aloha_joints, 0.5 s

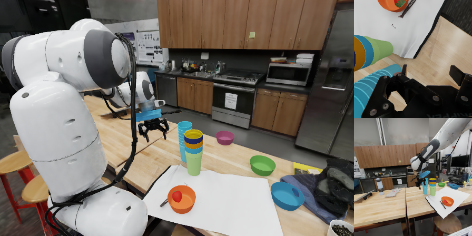R joints 8 -4 19 -130 -11 118 6, 436 175 180, -6 -23 -97, -45 87 -18, 88. Camera -122 -317 655, 76 49 -43, 52 -85 -5
[0.138, -0.067, 0.326, -2.273, -0.192, 2.062, 0.099, 1.00]

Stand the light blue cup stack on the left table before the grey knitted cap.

[0.267, 0.506, 0.341, -1.596, -0.444, 1.531, 0.029, 1.00]
